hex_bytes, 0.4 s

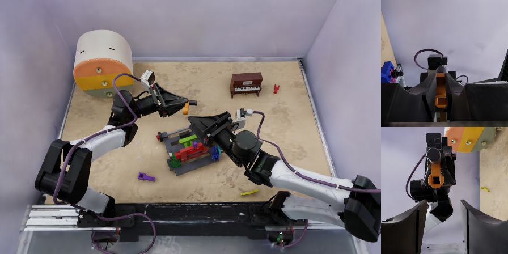R 15 686 399, -61 4 79, 9 100 2, 47. L -19 676 474, 92 -9 39, -9 -100 -3, 13. Camera 966, 0 87 49, 100 0 0

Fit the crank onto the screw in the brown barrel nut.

7E17FD90D81589080A7AA800800800800800800FFF
